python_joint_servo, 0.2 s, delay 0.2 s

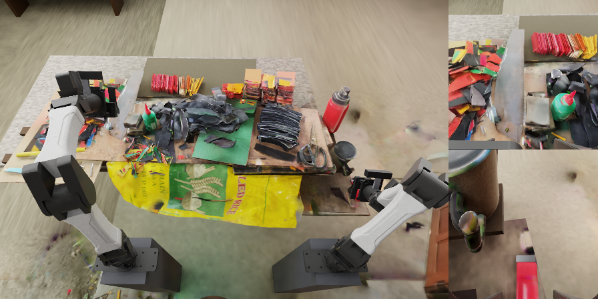R joints -47 130 39 42 -32 -31, 301 -560 -138, 76 -4 -65, -7 -100 -1, 63. L joints 17 103 92 -31 14 12, 469 451 182, 76 -2 -65, -2 -100 0, 74. Camera -119 29 879, 53 0 -85, 0 -100 1
right.servo_j([-0.825, 2.272, 0.683, 0.725, -0.557, -0.536])
right.gripper.move(0.063)
left.servo_j([0.295, 1.804, 1.609, -0.545, 0.237, 0.209])
left.gripper.move(0.074)

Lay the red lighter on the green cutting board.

right.servo_j([-0.824, 2.272, 0.687, 0.719, -0.543, -0.531])
right.gripper.move(0.019)
